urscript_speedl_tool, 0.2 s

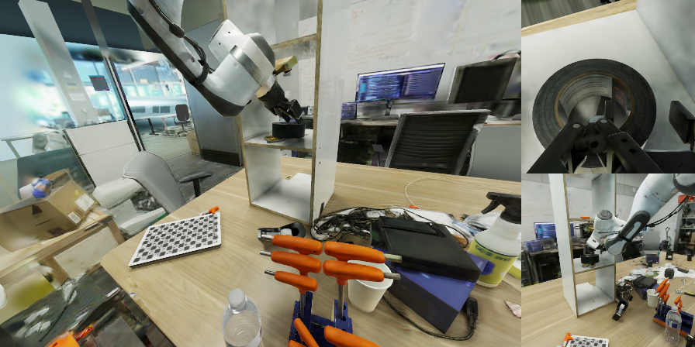R 112 98 663, 59 67 44, 58 2 -81, 57. Camera 491, -3 41 91, 100 8 0

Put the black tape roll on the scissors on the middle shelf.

speedl(in_tool([-0.083, 0.049, -0.098, 0.01, 0.01, 0.00]), a=5)
rq_move(87)
